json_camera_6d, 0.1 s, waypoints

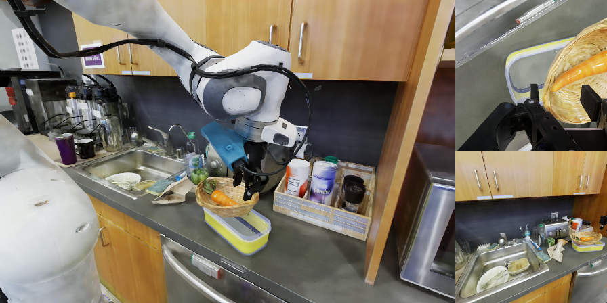R 38 98 578, -11 83 55, -45 -54 71, 50. Camera 483, 1 -94 -33
{"arm": {"position": [0.038, 0.098, 0.578], "rotation": [-0.885, 0.171, -0.432, -0.452, -0.536, 0.713], "gripper": 0.050}}

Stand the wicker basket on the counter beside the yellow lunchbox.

{"arm": {"position": [0.046, 0.101, 0.576], "rotation": [-0.920, 0.157, -0.360, -0.382, -0.569, 0.728], "gripper": 0.044}}
